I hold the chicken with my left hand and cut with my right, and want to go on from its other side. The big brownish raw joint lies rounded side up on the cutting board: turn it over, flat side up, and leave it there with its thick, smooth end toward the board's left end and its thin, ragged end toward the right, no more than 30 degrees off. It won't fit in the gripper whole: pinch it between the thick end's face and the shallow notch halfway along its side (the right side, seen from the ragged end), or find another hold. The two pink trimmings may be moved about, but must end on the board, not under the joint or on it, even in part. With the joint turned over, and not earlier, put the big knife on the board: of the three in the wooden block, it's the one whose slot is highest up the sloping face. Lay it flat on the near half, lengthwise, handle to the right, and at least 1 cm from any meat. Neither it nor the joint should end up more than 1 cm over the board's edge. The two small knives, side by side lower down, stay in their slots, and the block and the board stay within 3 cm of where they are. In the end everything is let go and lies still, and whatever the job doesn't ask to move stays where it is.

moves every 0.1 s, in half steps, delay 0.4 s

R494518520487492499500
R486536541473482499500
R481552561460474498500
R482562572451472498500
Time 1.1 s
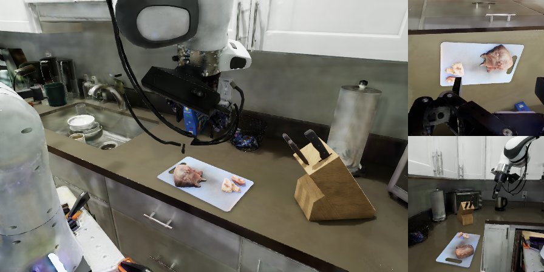C526 R496562384494593535414477545088e397466310

R488566576448472497500
R494566575447472495500
R498566573449472494500
R498564573450474496500
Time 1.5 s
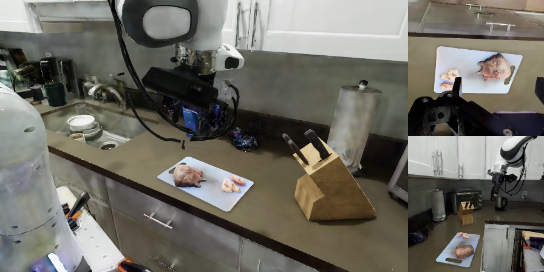C526 R492566389492597524410482539088e400463314

R497562571450474496500
R494562570448474497500
R492560569446472498500
R491558572446472498500
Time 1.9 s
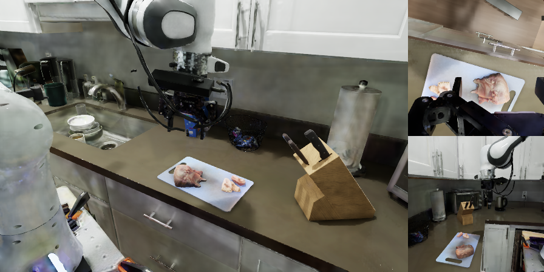C526 R488575400492600499404493528088e412458329

R491558574448474497500
R493560573450474496500
R499544553462482497500
R502546554465484496500
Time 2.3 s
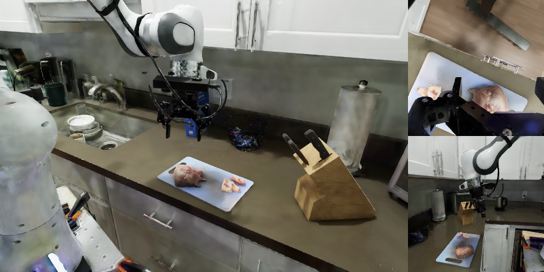C526 R486584410496597474401500514088e422458348

R505546555467482495500
R504540549470484496500
R499548557472482495500
R499554562472482495500
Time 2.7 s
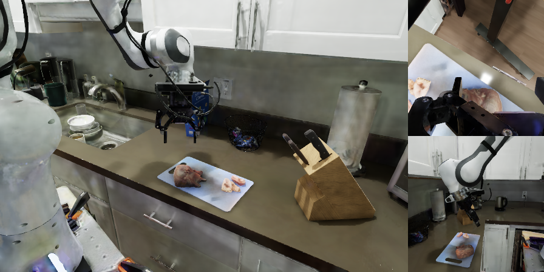C526 R483593420502589455400502500088e430462368

R499556562473482494500
R501562565473482494500
R501566567473482494500
R503566566475482494500
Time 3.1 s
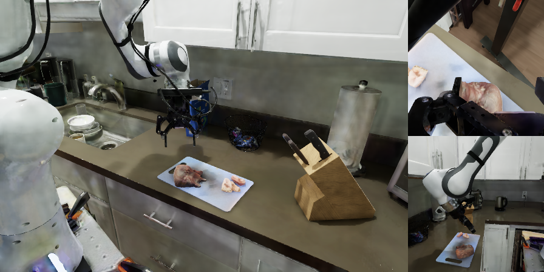C526 R482600428507583444401502490088e434470381

R504552553481486496500
R506544548482488495500
R507532541485490496500
R507526536488490497500
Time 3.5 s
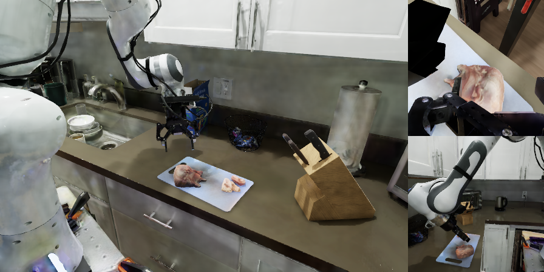C526 R481609436513577437402501481088e436478393

R505520531488490497500
R504516524488490499500
R503512521488492499500
R504510518491492500500
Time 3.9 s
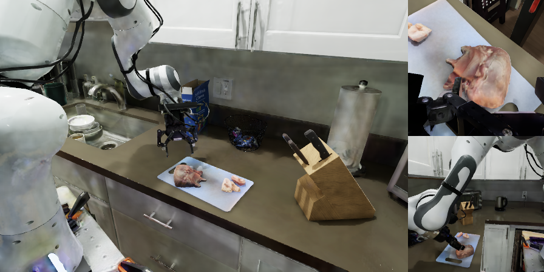C526 R480618444519571433404501473088e437490404

R503508516491492500500
R504506514491492500500
R503506512491492500500
R501502508491494500500
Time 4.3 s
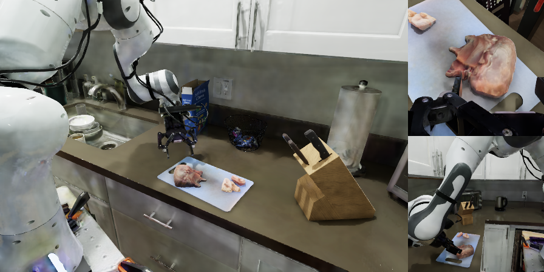C526 R480622448522569431405501470088e437496408

R502498504493496499500
R503494501493496499500
R502492499495496498500
R504490498495496498500
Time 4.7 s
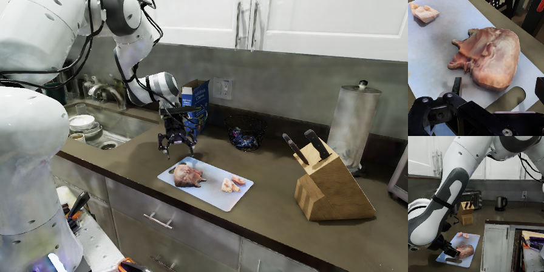C526 R480624450524568431405500468088e437499410

R501490497496498500500
R501492497
R502496499
hold
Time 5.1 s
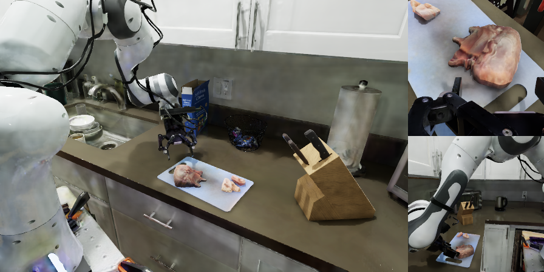C526 R480625451524567430406500467088e437500411

hold
hold
hold
hold
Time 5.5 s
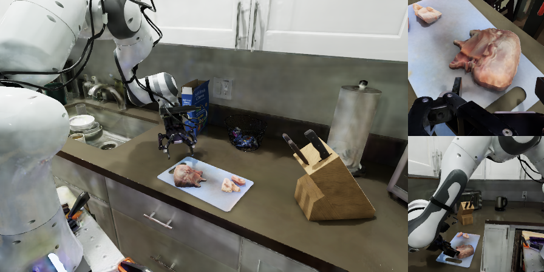C526 R481624450525566429406500466088e436500411

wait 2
R502516484500498500500
R505532467500496500500
R508542459
R510546458
R512542462
R514536467506498499500
R510526478506500499500
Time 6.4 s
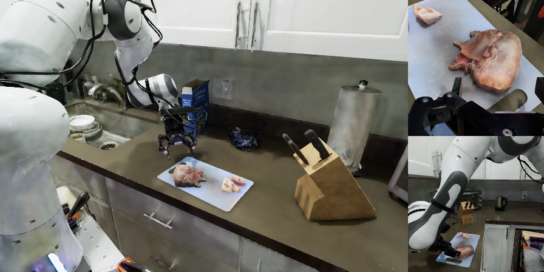C526 R481625449526565428406499465088e437501411

R505516487508500499500
R501512493508500499460
R502508495508500499460
R500506496507500497460
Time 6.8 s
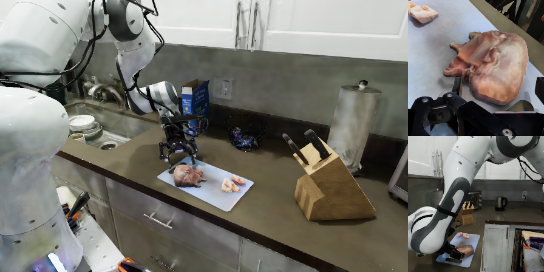C526 R482630443526564427407498464088e437502412

R500506496507500497460
R502504495505502498460
R504504494505502498460
R504504494504502498460
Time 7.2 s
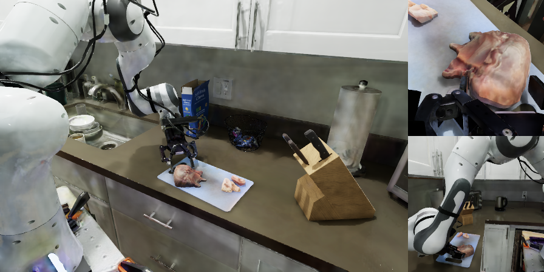C526 R483631443526564428407498464070e438502411

R504504494502502499460
R504504494
R505504496
R503504497
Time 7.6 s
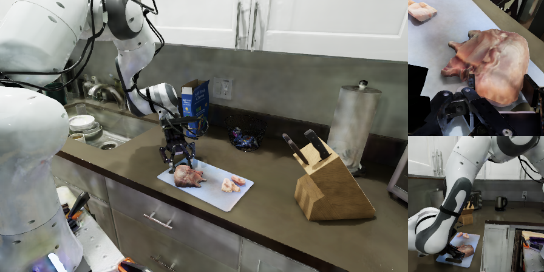C526 R482631443527565429407499464058e437501411

R503504497
R510484493506500499490
R517464490514500498490
R529448487526502495490
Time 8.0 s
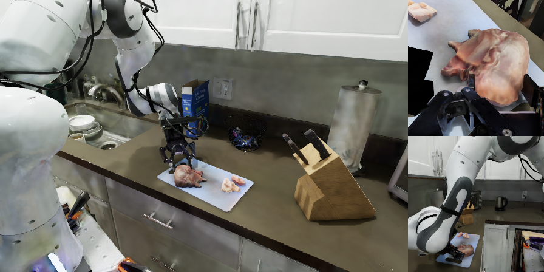C526 R482631443527566430407500464058e437500410

R538434487534504493490
R542426492541510493490
R539422500544514491490
R531422510544522491490
R524424520542526492490
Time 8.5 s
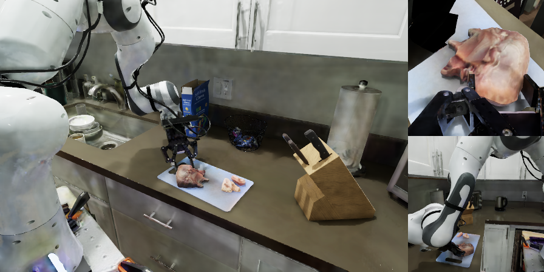C526 R485630442527571435406504465058e438495407

R520428526541528495490
R518432531542530497490
R520434535542532497490
R522434534542532497490
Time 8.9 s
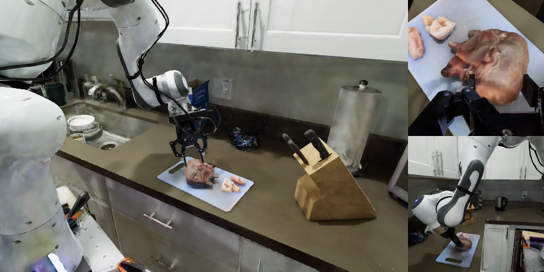C526 R494623441526583450404515476058e440484398

R523434536542532497490
R521434537542532497490
R517440534542532497490
R514446531540534497490
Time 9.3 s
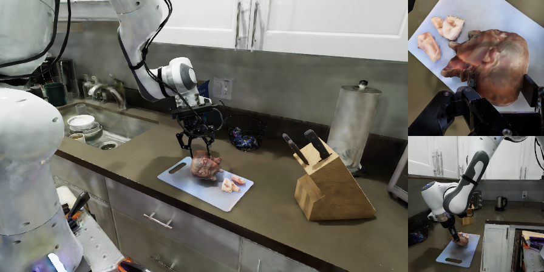C526 R500616445522591466403522495058e440477390

R510458526540534496490
R507466525540534496490
R503472523539534494490
R503474523537536494490
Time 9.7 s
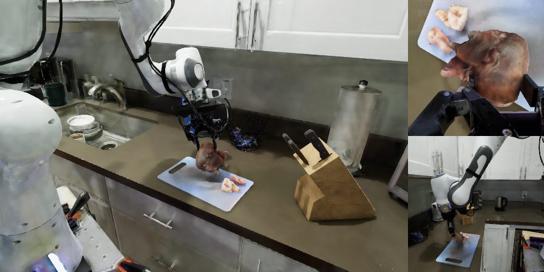C526 R505610449521596483404524516058e440473384

R503474523537536494490
R506474524537536494490
R506474524539534494490
R506474524539534494490
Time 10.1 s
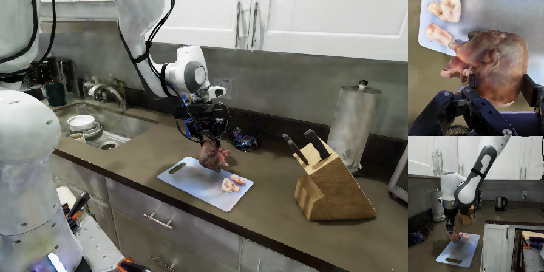C526 R508609450523597499410521538058e440470380

R507476525539534494490
R508476527536534493490
R510478528536534493490
R514484531536534493490
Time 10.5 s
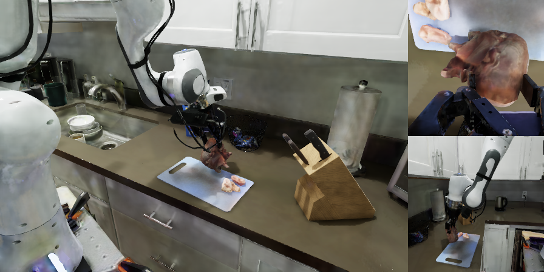C526 R511608451528595514420515558057e440470379

R516490532535534491490
R519494533535534491490
R516496532523522492490
R512498532511512495490
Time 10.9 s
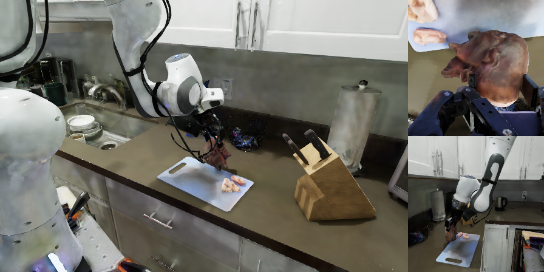C526 R512606451535590527434503575057e438470380

R512494532503504497490
R514490531
R514488531
R512488532
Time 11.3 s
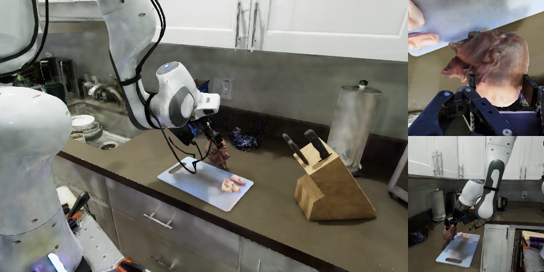C526 R513606452542584536446491584057e435472386

R510490528
R507496521
R506504508
R504506500
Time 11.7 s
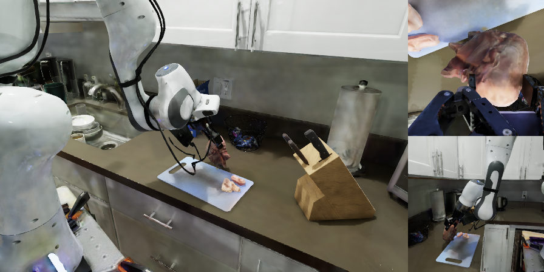C526 R513606453543583536448490585057e435473387

R504504494
R502502495
R500500496
hold
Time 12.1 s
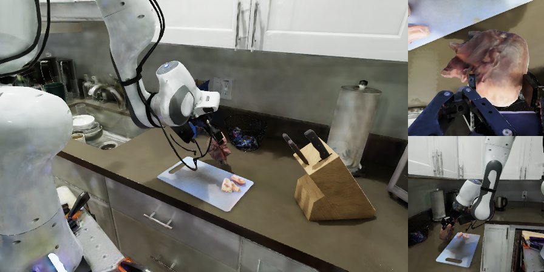C526 R514605456544582537448490585057e434474388

hold
hold
hold
hold
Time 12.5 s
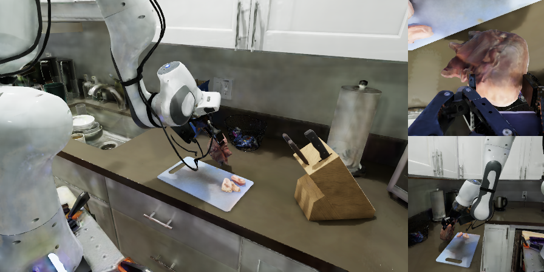C526 R515605456544583536447492585057e434474389

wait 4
R496514500
R492528501
R477538493
R463544486499500503490
R444540472498498505490
R427532465499498507490
R418530458497498508490
R408536451496498511490
R407550447495498513490
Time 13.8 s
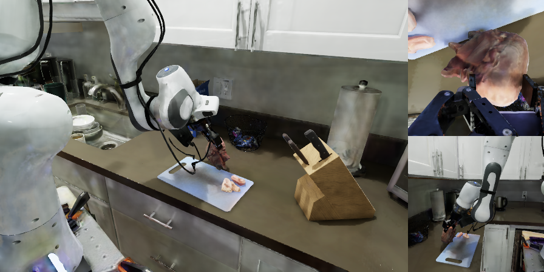C526 R512610454542584534448492585057e434475390

R411558448495498513490
R430554457496498511460
R448554466497500508460
R463548477498502505460
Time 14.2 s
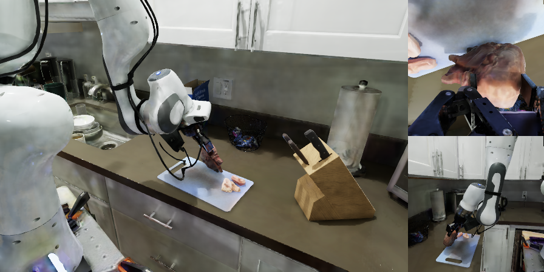C526 R504613450539586533447492585054e432474389

R470546483500502504460
R476544486500502504460
R480542489
R486540493
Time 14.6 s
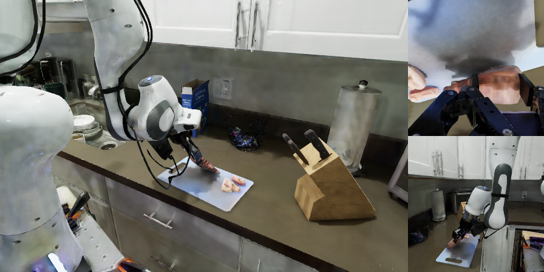C526 R494619444534589530446492584051e432474389

R489540496
R492540497
R495540498
R497536499503504501490
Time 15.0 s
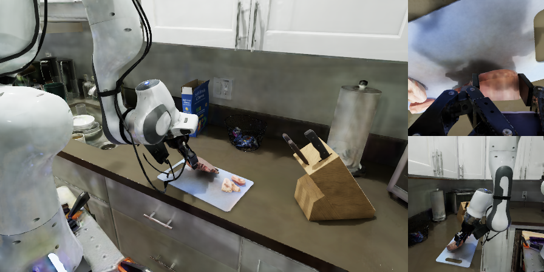C526 R491622442532590529445493584050e432475390

R500528500504504500490
R503522503504506500490
R504518505504506500523
R504518505504506500523
